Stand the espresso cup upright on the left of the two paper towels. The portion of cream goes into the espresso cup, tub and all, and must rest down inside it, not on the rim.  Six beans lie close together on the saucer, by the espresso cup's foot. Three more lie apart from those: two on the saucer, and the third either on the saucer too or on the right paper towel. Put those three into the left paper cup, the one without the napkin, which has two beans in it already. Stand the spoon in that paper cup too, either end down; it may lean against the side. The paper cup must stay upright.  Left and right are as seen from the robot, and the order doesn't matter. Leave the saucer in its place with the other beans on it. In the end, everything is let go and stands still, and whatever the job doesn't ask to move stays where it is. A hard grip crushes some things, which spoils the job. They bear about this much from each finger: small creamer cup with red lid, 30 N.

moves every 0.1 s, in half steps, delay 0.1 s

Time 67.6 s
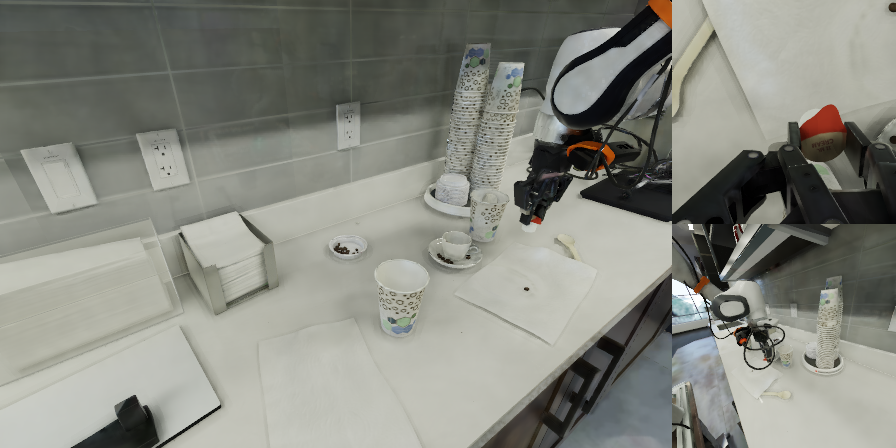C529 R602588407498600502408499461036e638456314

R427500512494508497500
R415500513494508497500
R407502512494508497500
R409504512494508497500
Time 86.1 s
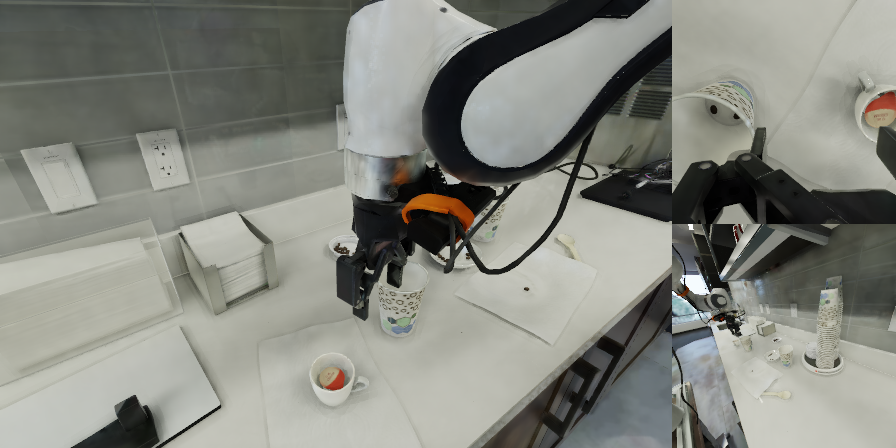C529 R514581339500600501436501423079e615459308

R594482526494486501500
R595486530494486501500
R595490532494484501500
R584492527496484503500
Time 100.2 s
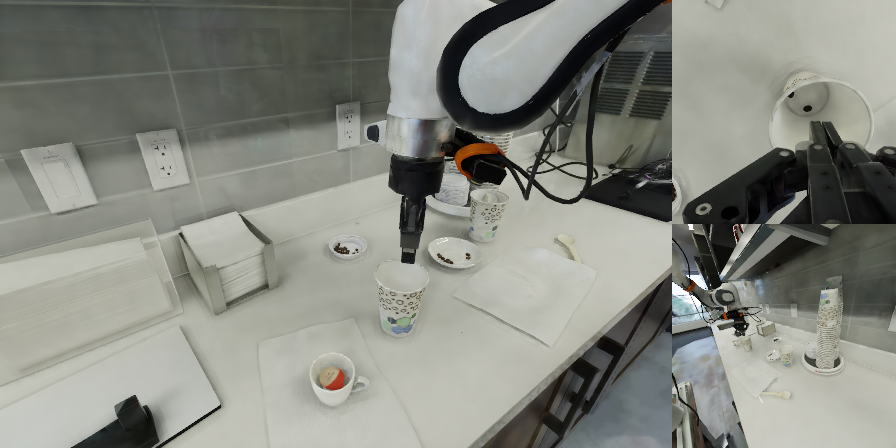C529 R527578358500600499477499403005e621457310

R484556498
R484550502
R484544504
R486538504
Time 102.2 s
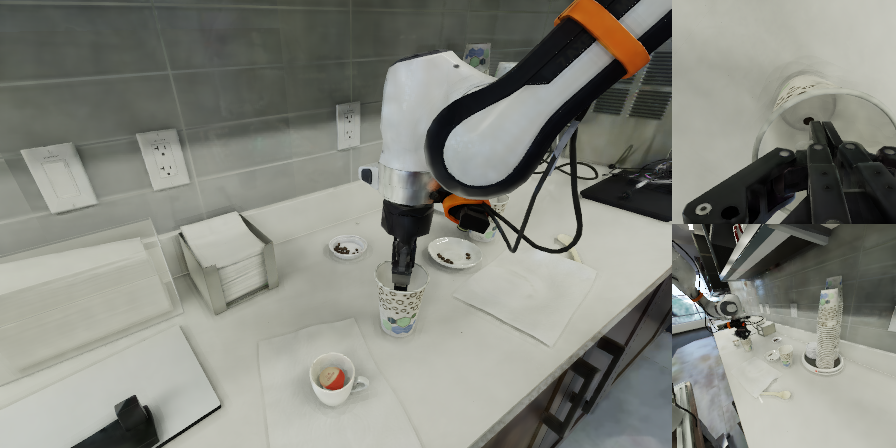C529 R525593358500600499477499403005e613461314

hold
hold
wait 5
R502498500500500498514
R502498500500500498514
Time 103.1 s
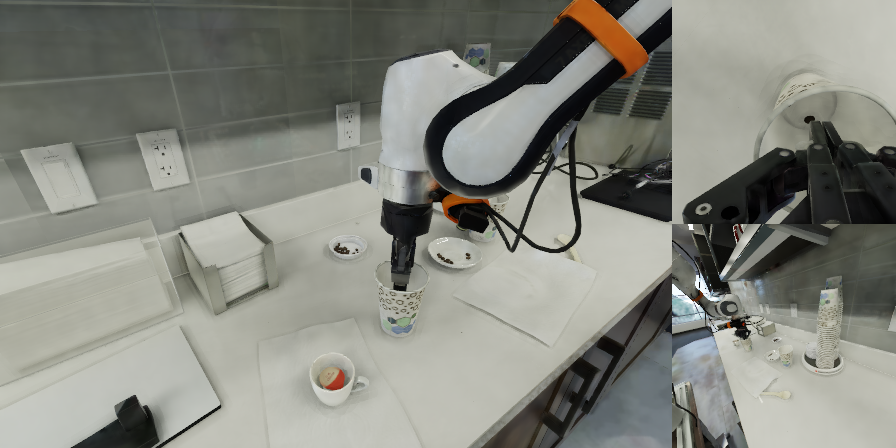C529 R524593358500600499477499403005e612461314

R502496500500500498512
R500492500
R500460500
R500428500
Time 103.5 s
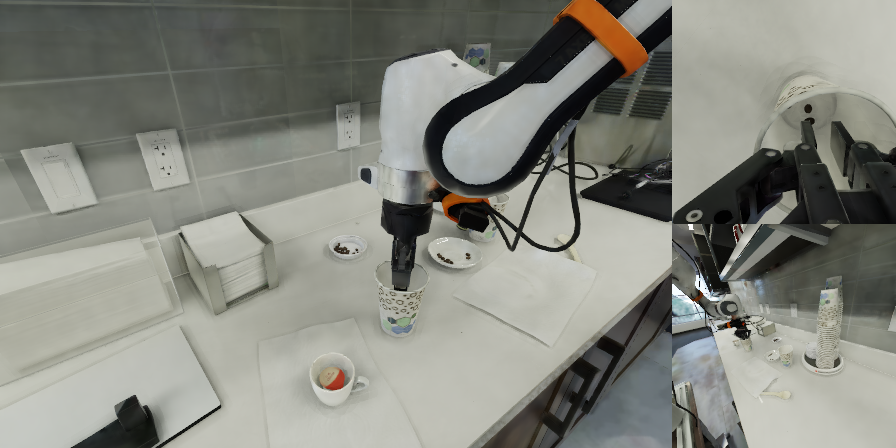C529 R525592358501600499477499403019e613460314

R509408507500514502500
R518398512500526502500
R538418525500540502500
R551444538500546502500
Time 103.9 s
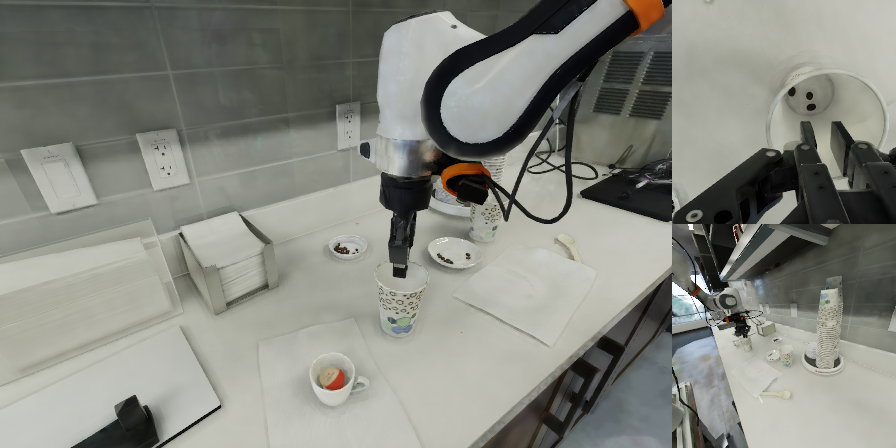C529 R525582360501600499470500405019e617459312

R561474547500550502500
R565494548500552500500
R569506548498554500500
R568510546500554502500
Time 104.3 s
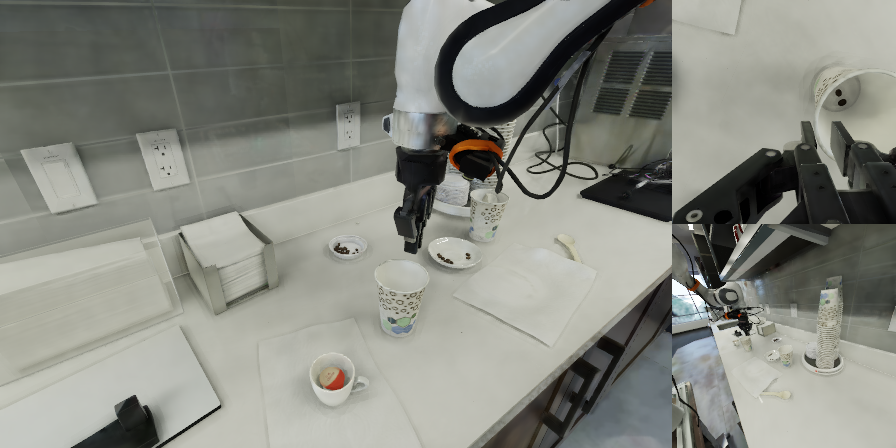C529 R533578369501600499443500418019e622457312

R566512544500554502500
R562512544501554504500
R560514545503552504500
R558516545503552506500
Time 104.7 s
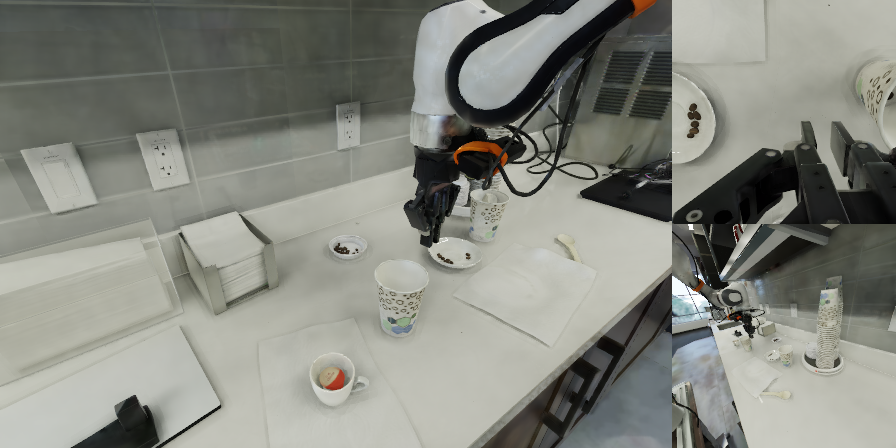C529 R542580377503600498423501437019e623457313

R556520545503554506500
R557522547503554506500
R555524547503554506500
R553528548503554504500
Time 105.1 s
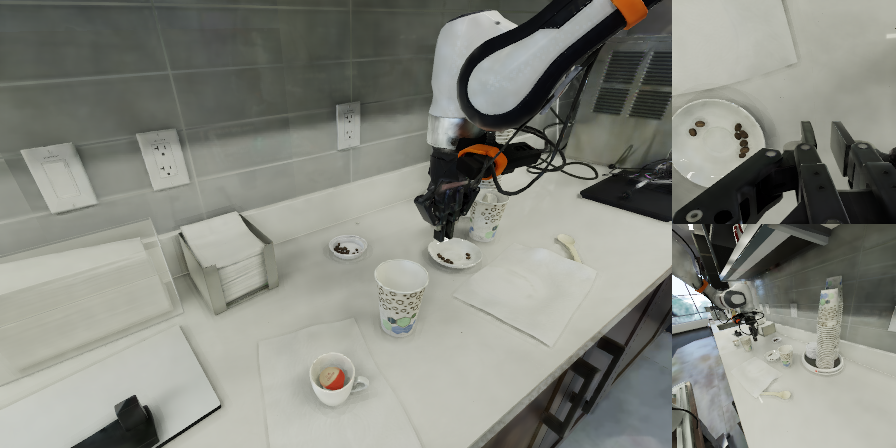C529 R550583384502600499410501457019e624457315

R551532548503554504500
R549536548501554504500
R547538550501554504500
R547538550501554506500
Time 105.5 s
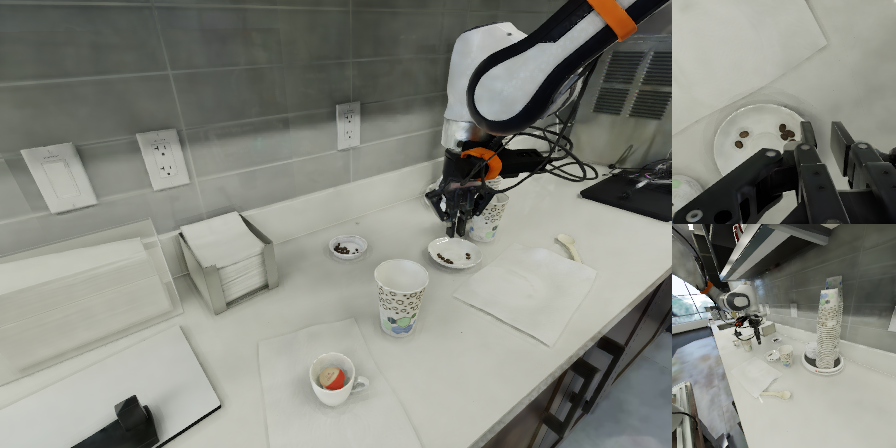C529 R558586392502600499401502483019e624458317

R545538549501554506500
R543538549501554506500
R540538545501554506500
R536536542501550506500
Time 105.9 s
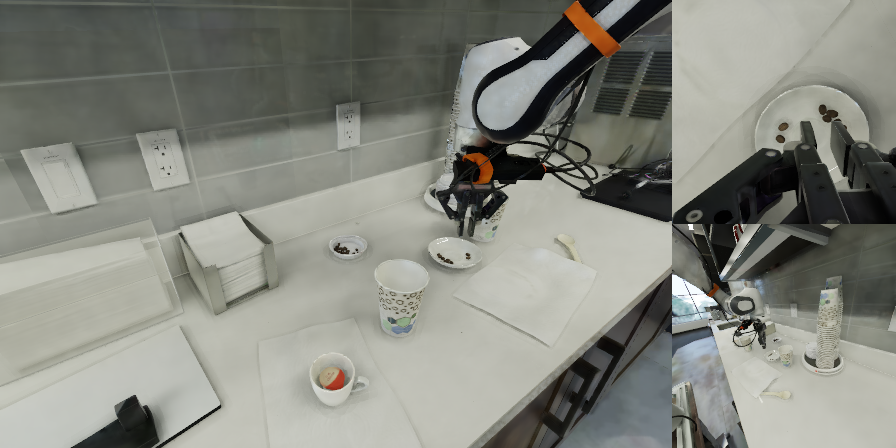C529 R566591400502600499401502510019e623459321

R522528531501538506500
R516524528501532506500
R512520527501528506500
R509518525501526506500
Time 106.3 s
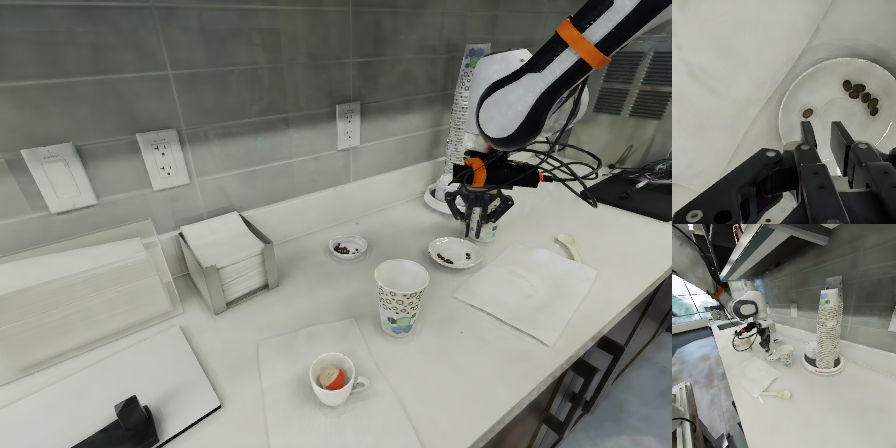C529 R572595404502600499404502529019e622460323

R507516523501522506500
R505514522501518506500
R505514520501516506500
R505514520501516506500
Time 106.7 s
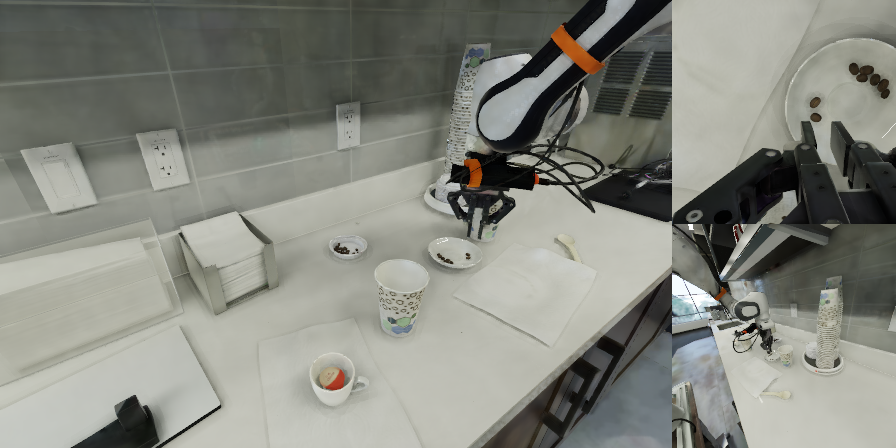C529 R574596407502600499407502538019e621461325

R505514520501516506500
R505514520501516506500
R500510514501512506500
R495508511501508506500
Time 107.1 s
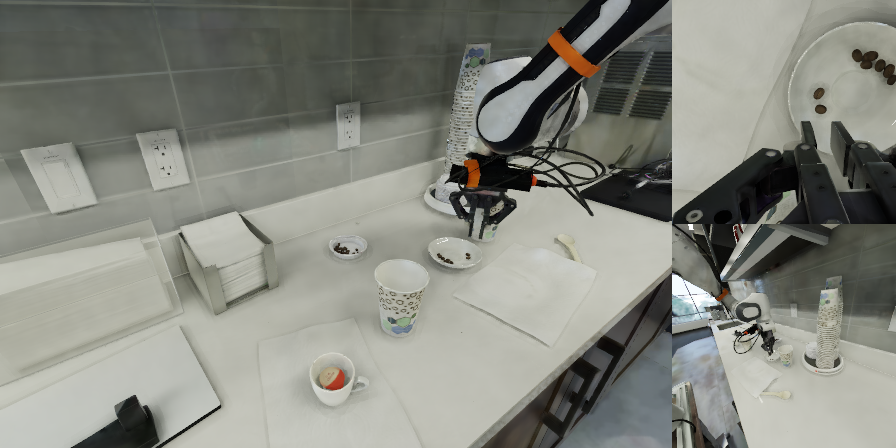C529 R576598409502600499410502544019e621462326

R493506509501506506500
R493506507501504506500
R493506507501504504500
R495506507
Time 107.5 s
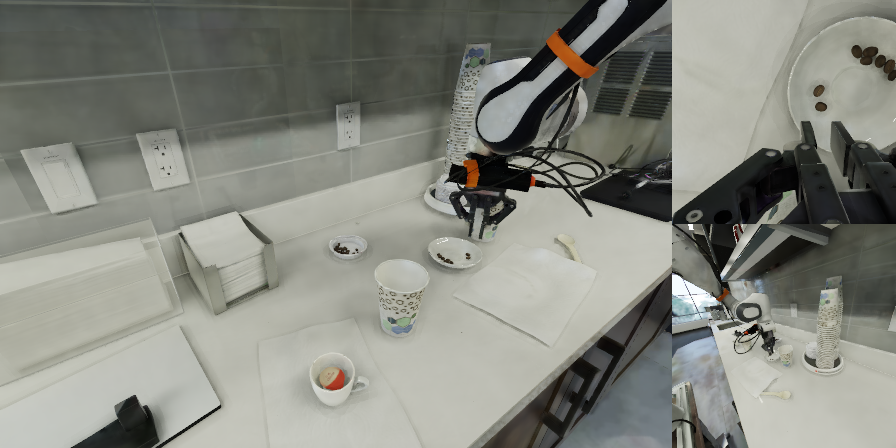C529 R576598409502600499411502545019e620462326

R495504505
R496504503
hold
hold
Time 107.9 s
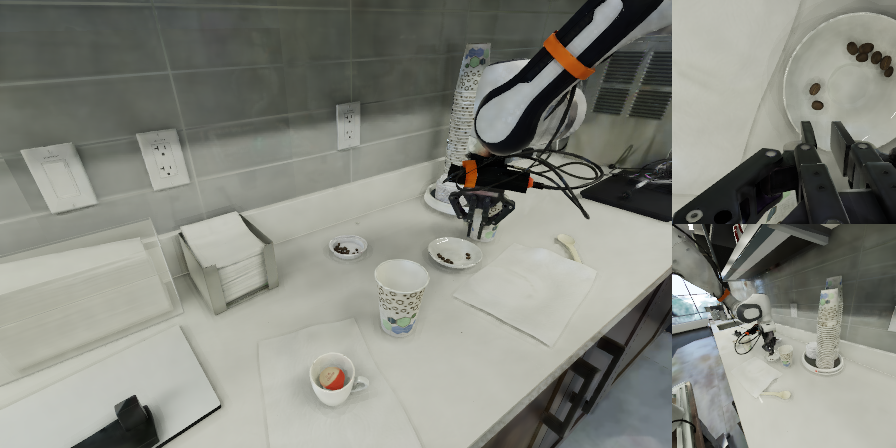C529 R575599410500600500412500547019e620462327

hold
hold
hold
hold
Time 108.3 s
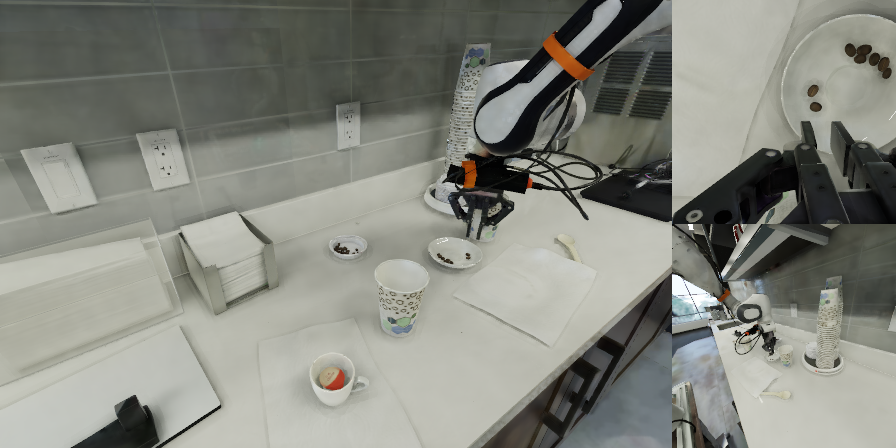C529 R575599410500600500412500547019e620462327

hold
R497508492500514500500
R492516483500528500500
R487526476500542500500
R484532468500548500500
R485540466500544500500
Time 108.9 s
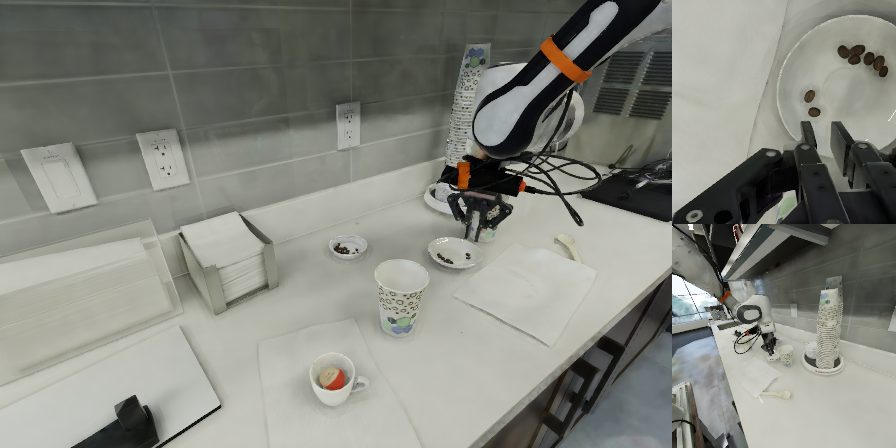C529 R573601408499600499420500560019e618463328

R488540469500536500500
R493536475500530500500
R498524482502520500500
R498520488502514500500
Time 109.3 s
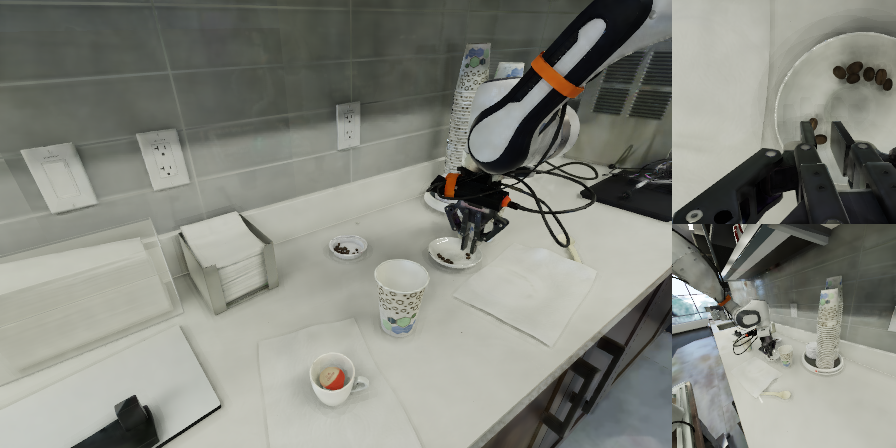C529 R572606406499600499429500571019e616464328

R497518490502508500500
R497518490
R497518490
R495516491
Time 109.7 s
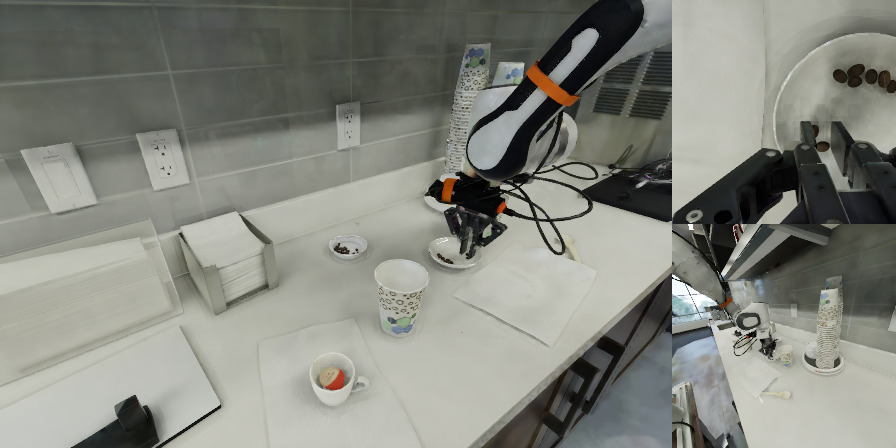C529 R571608406499600500431499573019e615465329

R493514493
R493510495
R491508495
R494506497
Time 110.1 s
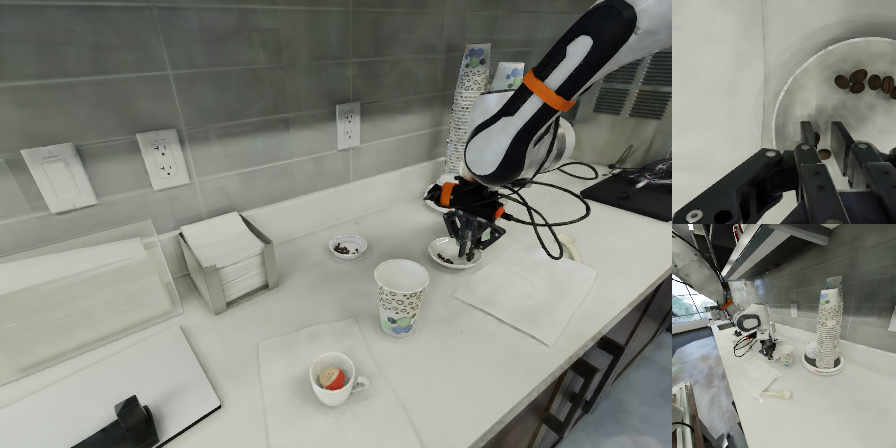C529 R571610405499600500431499573019e614466330

R496506497
R496504497
R496504497
R496504497
R496504497
R497504496
hold
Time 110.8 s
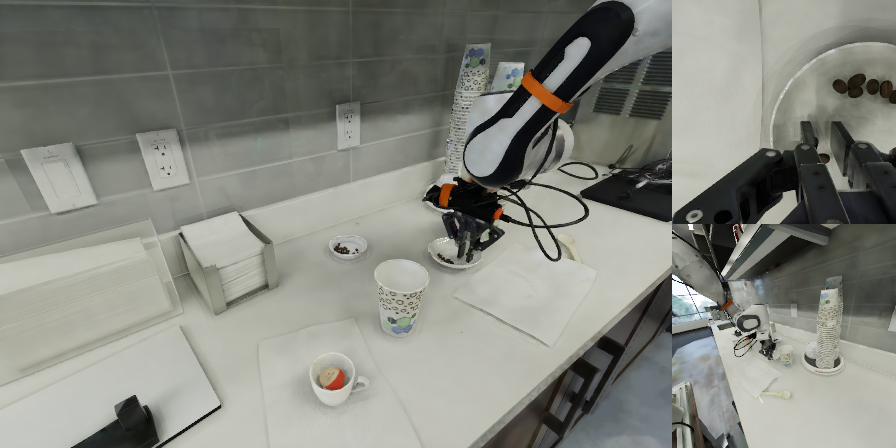C529 R570610405499600500432499573019e613466330

hold
hold
hold
hold
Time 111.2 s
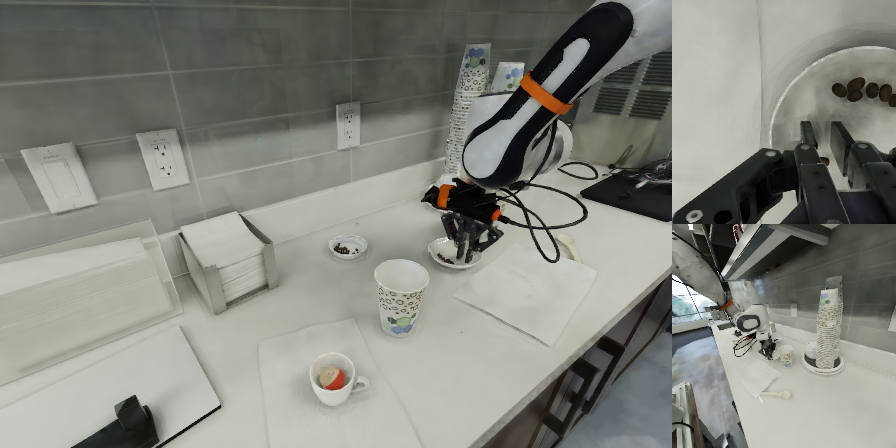C529 R570611405499600500432499574019e613466330

R502500502500500500482
R502500502500500500482
R502500500500500500486
R500500500500500500495
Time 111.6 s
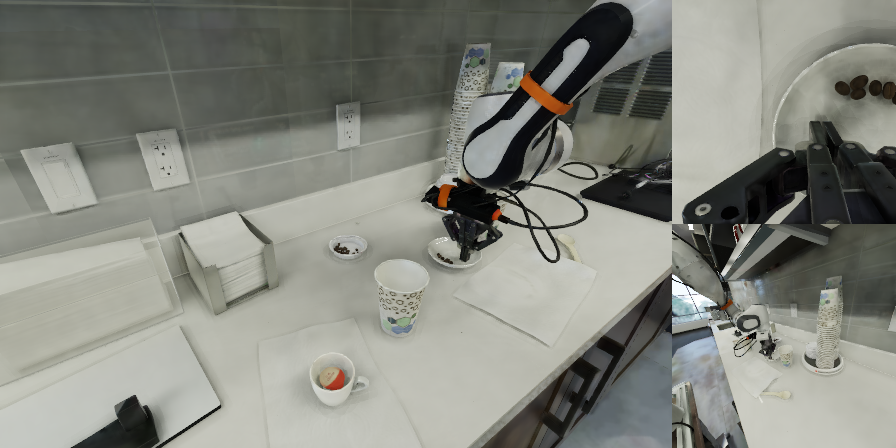C529 R570611405499600500433499574005e613466330

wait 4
R495468495
R493434491
R472404467
R454378443
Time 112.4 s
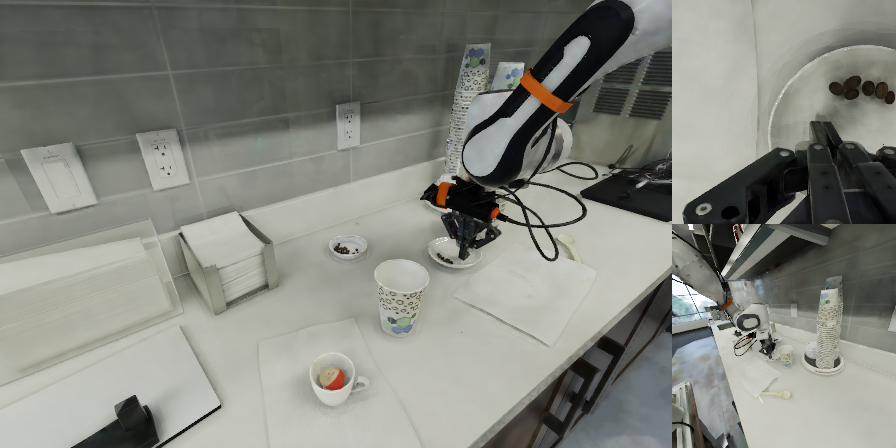C529 R568607405499600501433499574005e614465328

R444380425
R444390414
R453412415
R459428419
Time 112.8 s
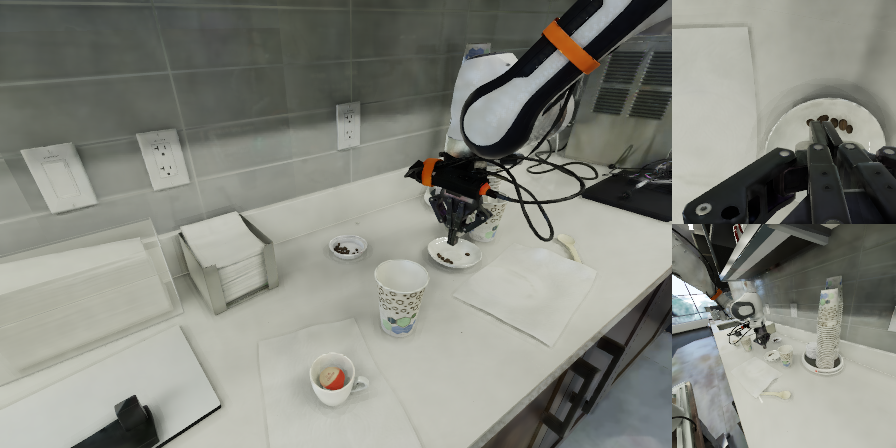C529 R558594397498600501433498574005e619461321

R477448434
R478454436
R475456435
R483462446
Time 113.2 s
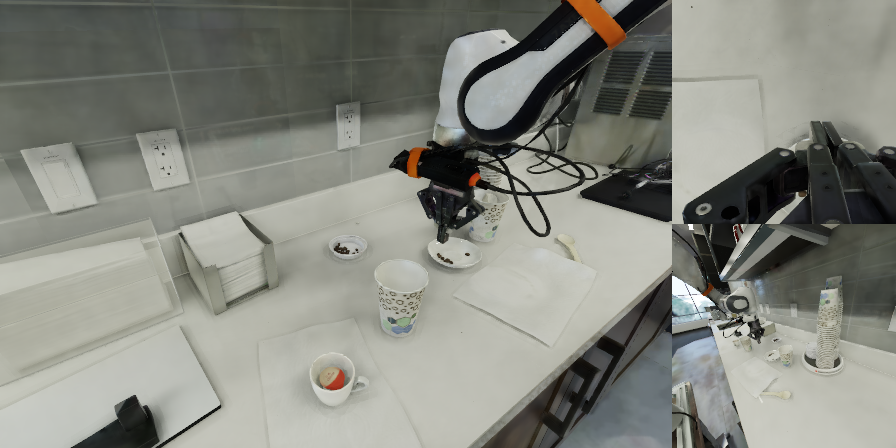C529 R549587388498600500433498574005e622458316

R476460441
R472456437
R484462452
R477462451
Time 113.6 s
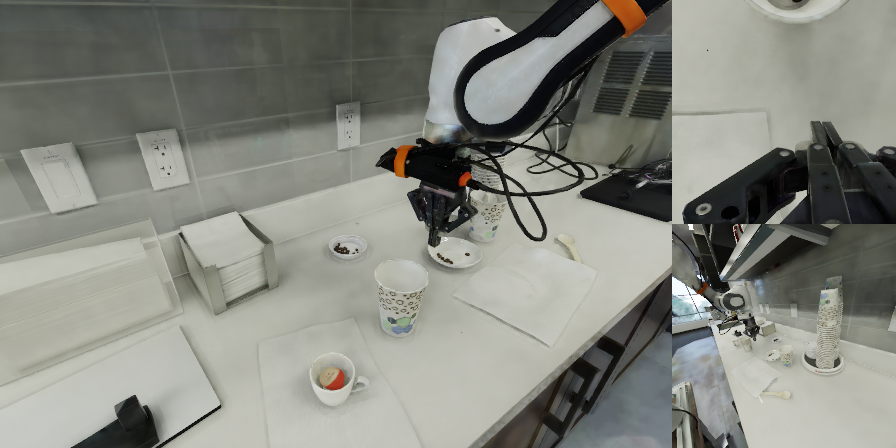C529 R543584379497600500433498574005e622458314

R473462449
R466462444
R462462440
R462466442
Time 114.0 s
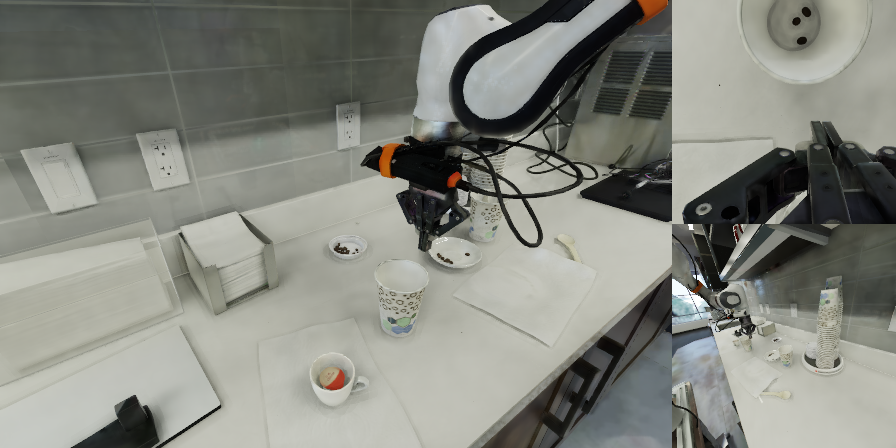C529 R535581370497600499433499574005e622457312

R467470450
R481476466
R486480474501500494496
R491484479501500494496
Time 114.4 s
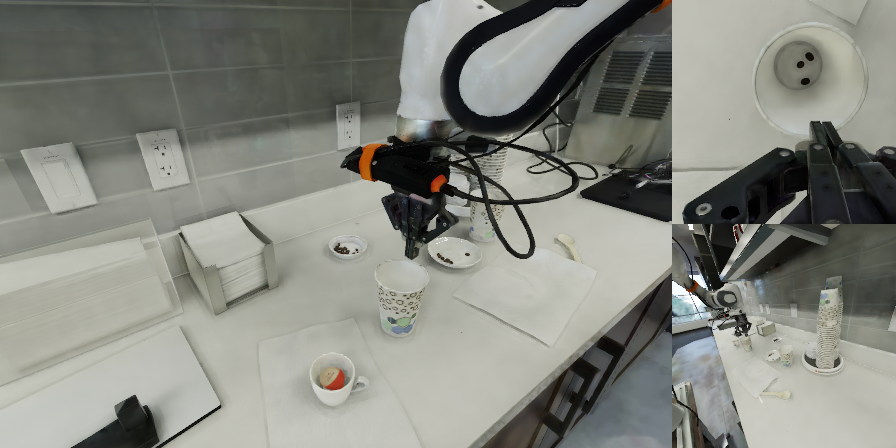C529 R529579363497600499433499574005e622457310

R491484481501500494496
R492488485501498494496
R492490487501498494496
R492492489
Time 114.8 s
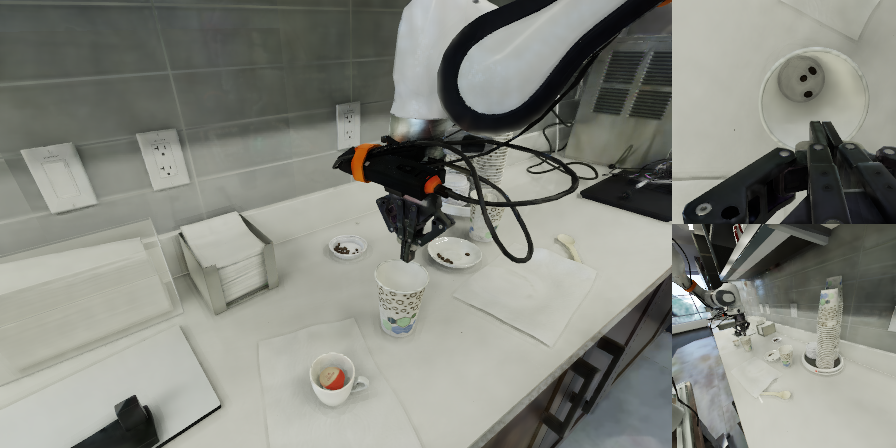C529 R527578360497600499433499574005e621457310

R493492491
R492494489
R495494491
R497492494
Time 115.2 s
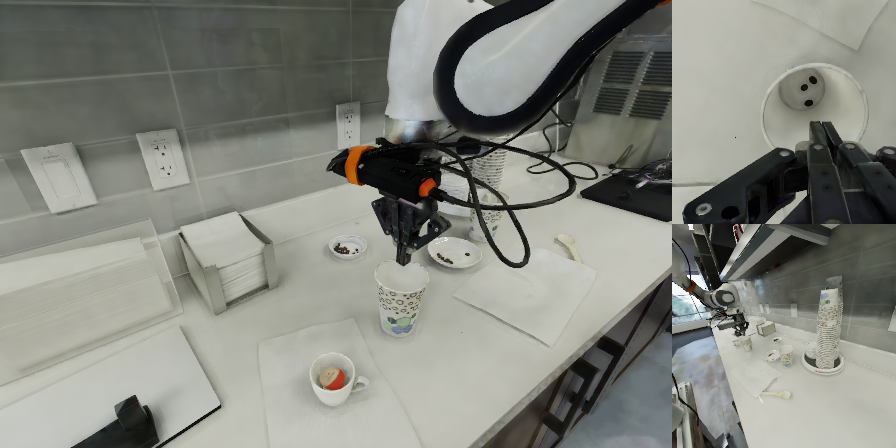C529 R525578358497600499432499574005e620457310

R502492500
R504492501
R506492503
R506492503
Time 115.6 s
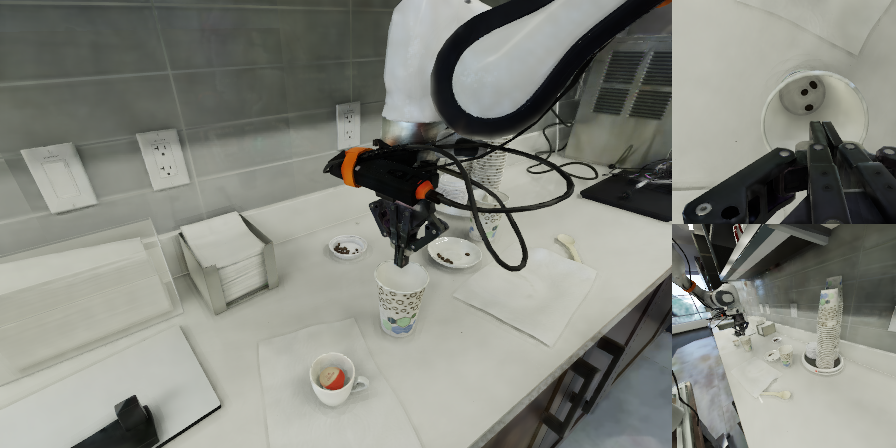C529 R524578357498600499432499574005e620458310

R504492503
R504494503
R503496504
R503498504
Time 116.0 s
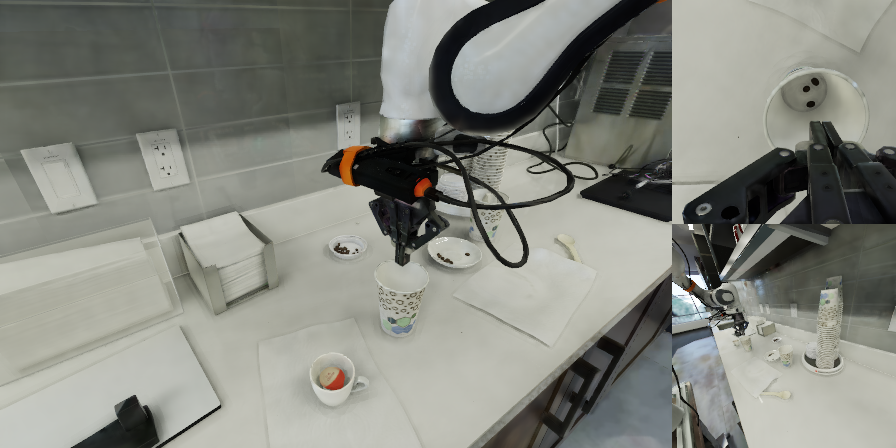C529 R524577357500600499432500574005e620458310

hold
hold
hold
hold
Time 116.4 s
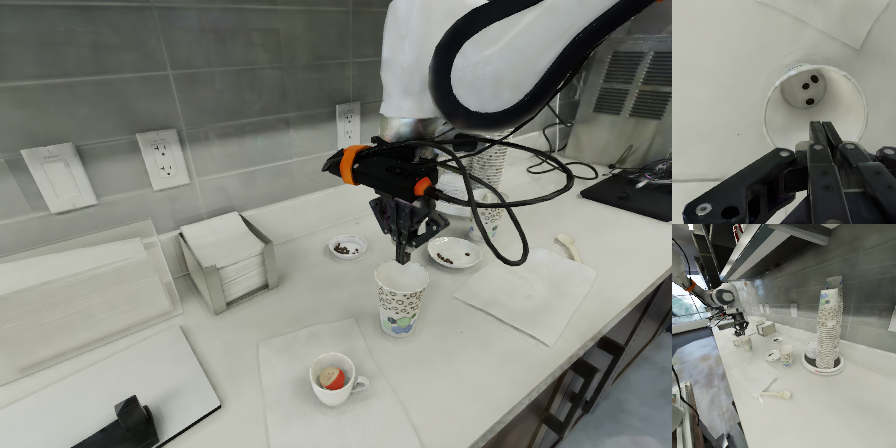C529 R525577358500600499432500574005e620458310

hold
R500520498
R500540498
R500556498
R498562500
R496552501
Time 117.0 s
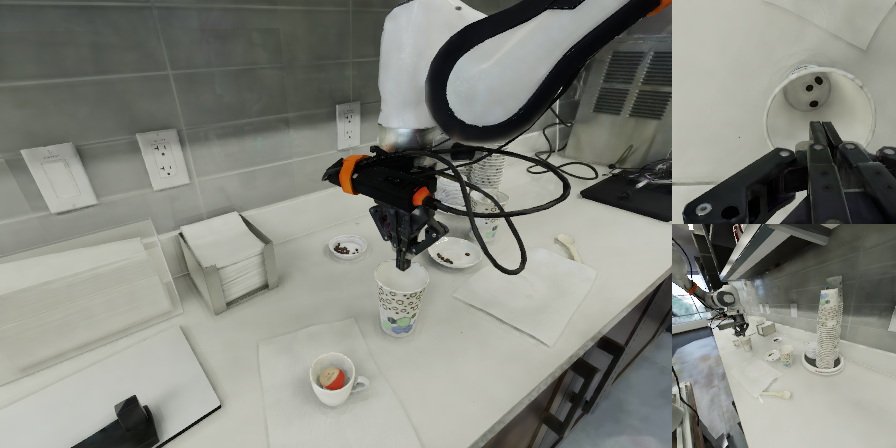C529 R525581357501600499432502574005e618458311

R496544501
R496536499
R496530499503500506496
R498526498503500506496
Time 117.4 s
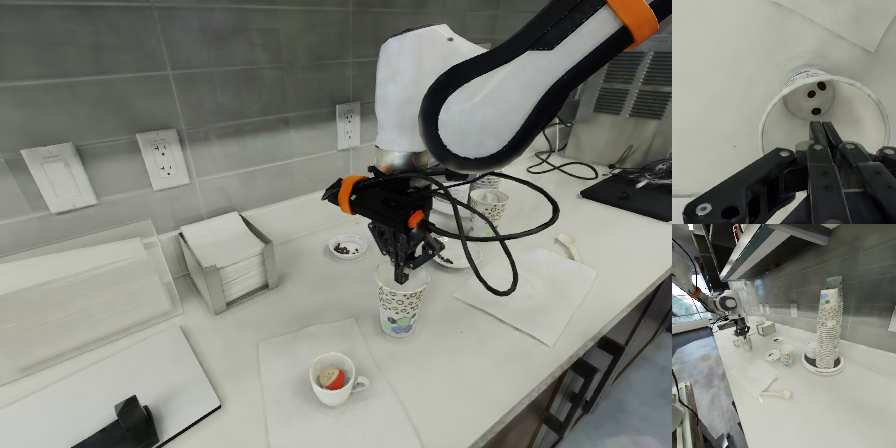C529 R524588357502600499432502573005e614460312

R498524498
R500524498
R500524498
R500524498
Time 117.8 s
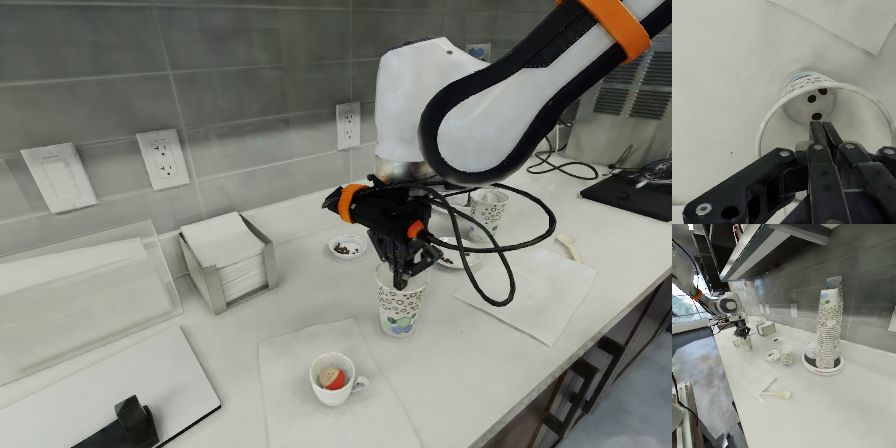C529 R524590357502600499432502573005e613460313

R500520500
R500514500
R500508500
R500506500
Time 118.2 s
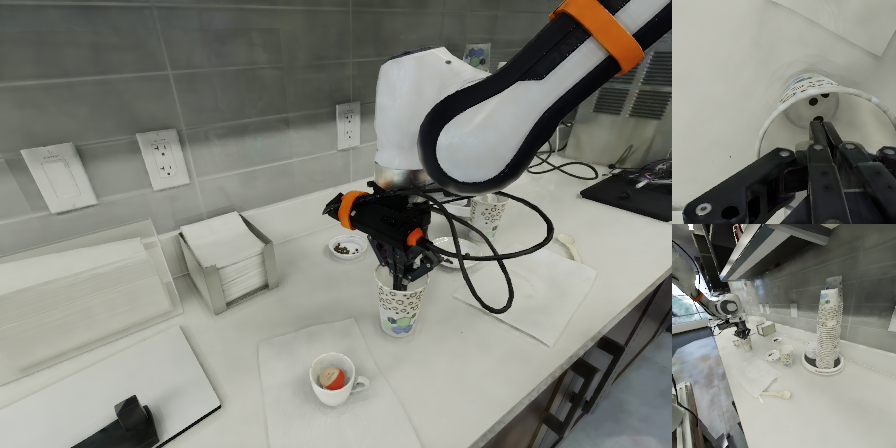C529 R524592357502600499432502573005e611461313

R500504500
R502504498
hold
hold
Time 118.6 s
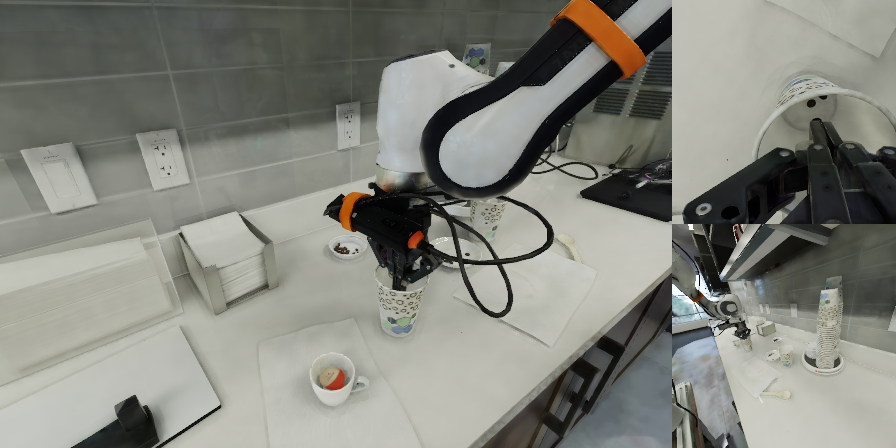C529 R524593357500600500432500573005e611461313

hold
R500496498
R500496498
R500496498
R500496498
R500496498498502500514
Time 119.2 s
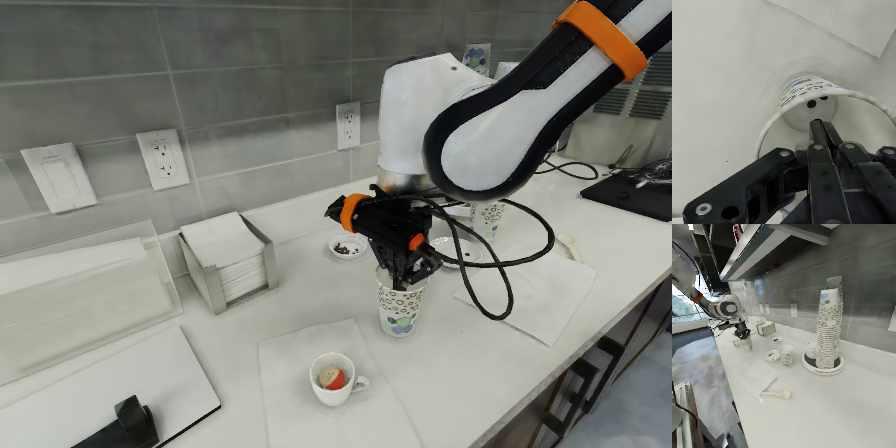C529 R524593357500600500432500573005e611461313

R502496498498502500514
R502494498498500500513
R502492498
R502460498
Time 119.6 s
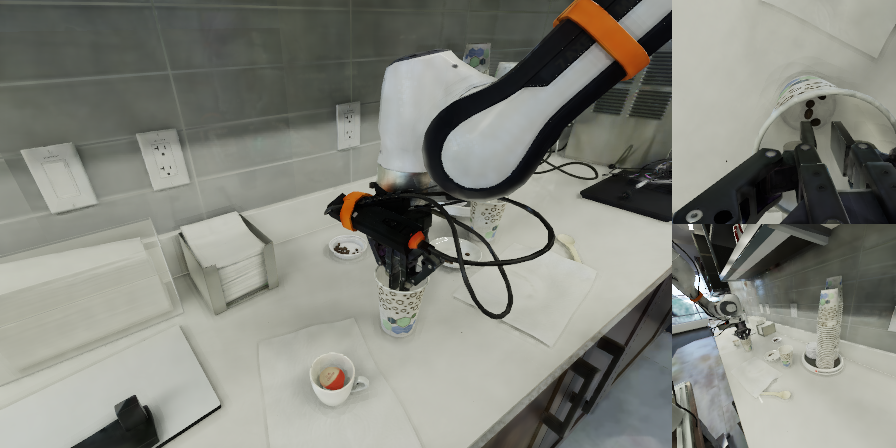C529 R524593357499600501432499574019e612461313

R504428497
R522406513498508498500
R536396532498516498500
R553426552498522498500
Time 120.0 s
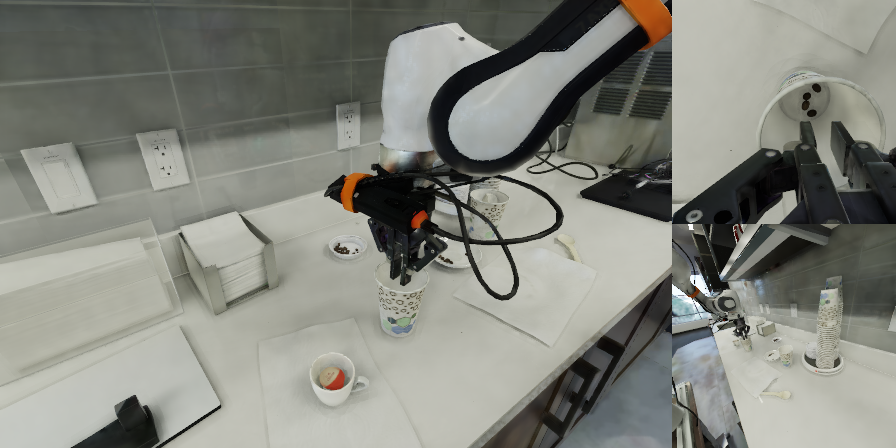C529 R525584358498600500434499575019e617459311

R567460566498526498500
R562490560497522496500
R566514556497522494500
R566522556497522494500
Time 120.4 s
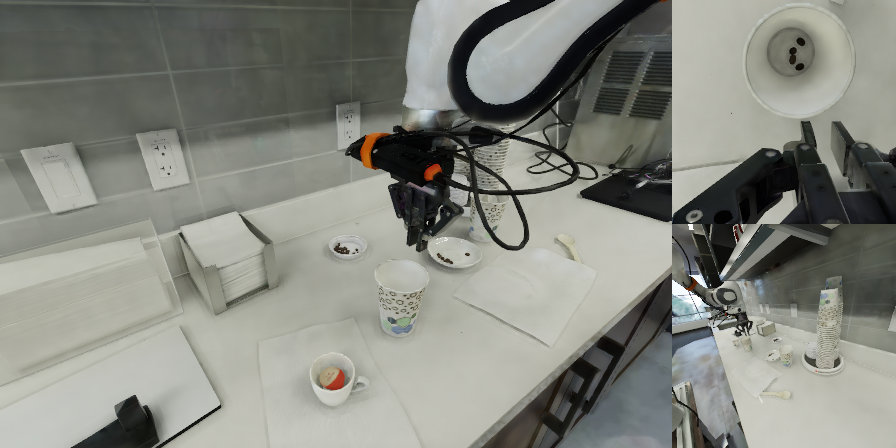C529 R533577367498600501443498582019e624457310

R555520547499520496500
R555522553500520498500
R556524557500522500500
R547522550502518500500
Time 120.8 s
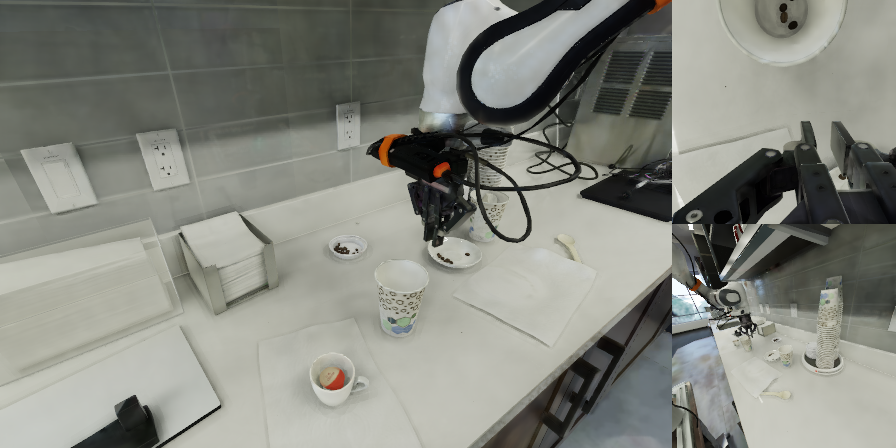C529 R542579375499600499453500588019e625457312

R549526554502520500500
R550530558502520500500
R538528547500516500500
R543534555500518498500
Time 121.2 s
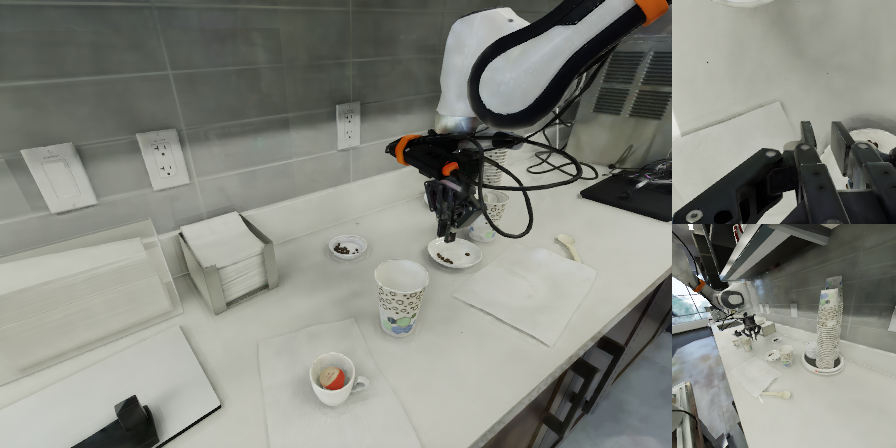C529 R550582383499600500462500593019e626457313

R546538561500520498500
R533534548500516500500
R535538552500518500500
R538542556500518500500
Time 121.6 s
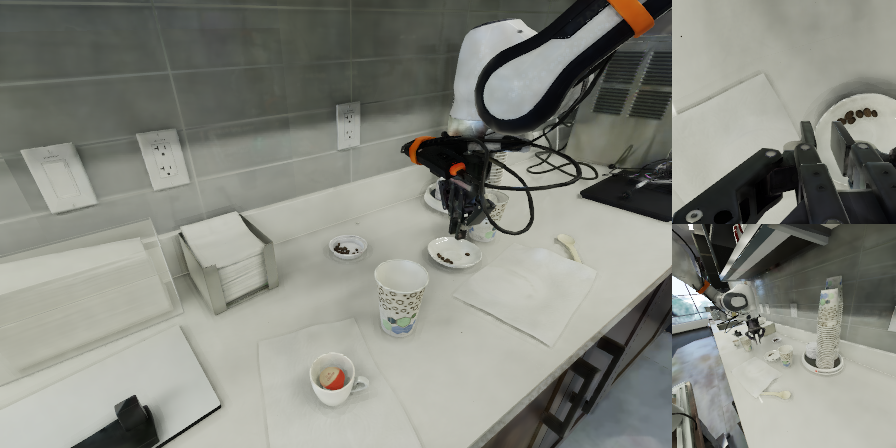C529 R558585389499600500471500596019e626457315

R542544561500520500500
R547548566500522498500
R545548565500522498500
R538544560500520498500
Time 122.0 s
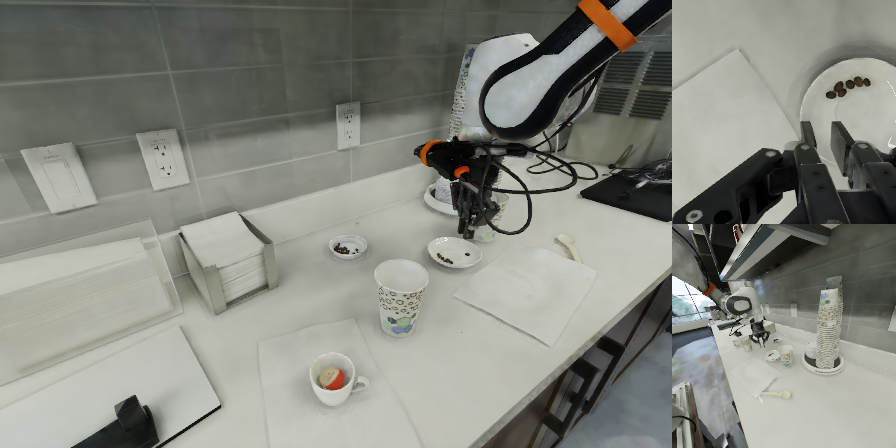C529 R565590397499600500481500598019e625458318

R525536549500514500500
R516530544500512500500
R512526543500510500500
R511524541500508498500
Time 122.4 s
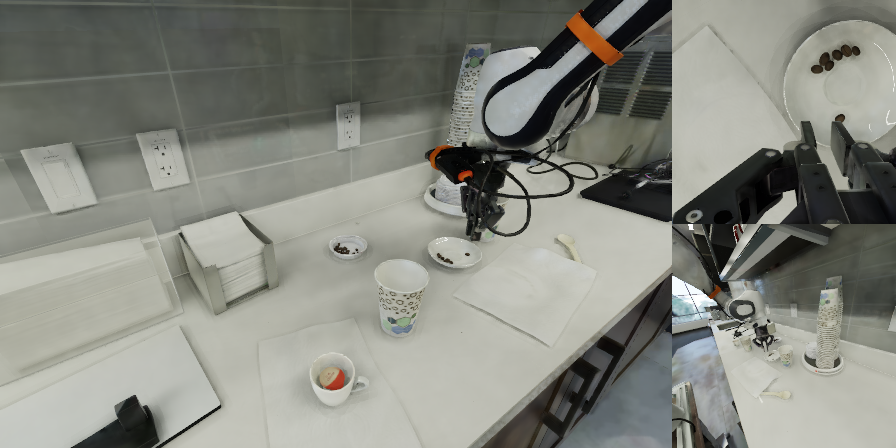C529 R571594402499600500489500599019e623459321

R509522539500506498500
R507522537
R505520536500504498500
R505520536502504498500
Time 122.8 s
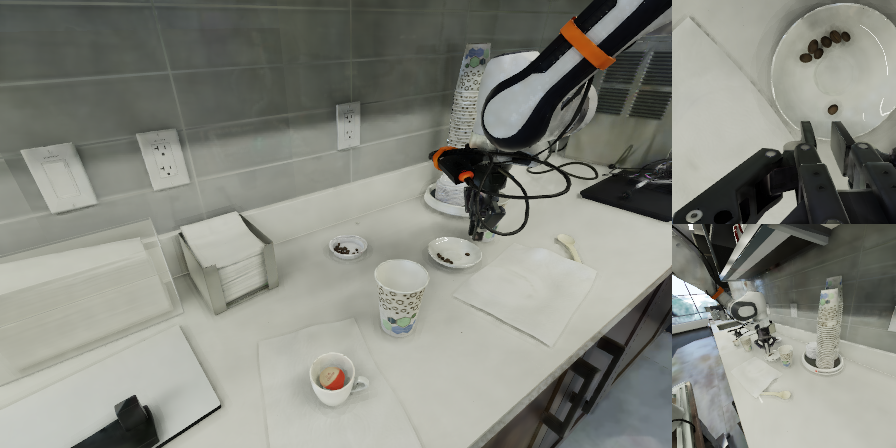C529 R573595404499600500493500600019e623460323

R507520535502504498500
R506520533500504500500
R502518530
R499514526
